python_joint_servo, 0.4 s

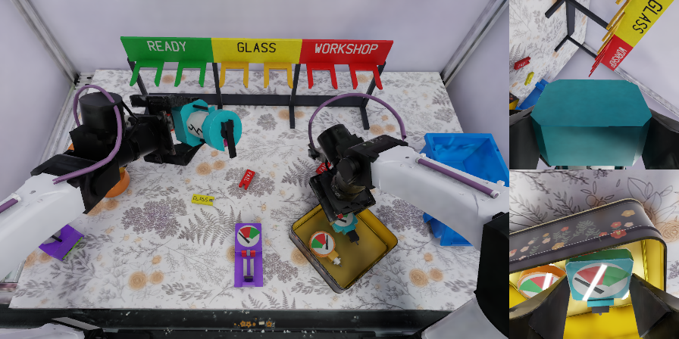R joints 24 101 66 -47 4 1, 283 -191 45, 16 -1 -99, 39 -92 7, 56. L joints -14 82 54 0 16 -105, 402 128 224, 76 -47 -45, 56 13 82, 82. Camera 14 7 708, 50 0 -87, 1 -100 1
right.servo_j([0.413, 1.768, 1.150, -0.816, 0.073, 0.020])
right.gripper.move(0.056)
left.servo_j([-0.251, 1.429, 0.935, 0.006, 0.286, -1.838])
left.gripper.move(0.082)

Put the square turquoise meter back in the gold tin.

right.servo_j([0.414, 1.817, 1.112, -0.736, 0.070, 0.021])
right.gripper.move(0.016)
left.gripper.move(0.041)
